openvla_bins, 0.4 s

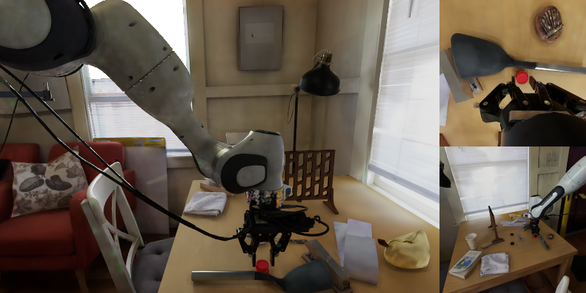R 114 301 590, 3 98 22, -100 3 -2, 44. Camera 458, -3 -98 -22

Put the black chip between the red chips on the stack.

127 103 132 128 128 128 127
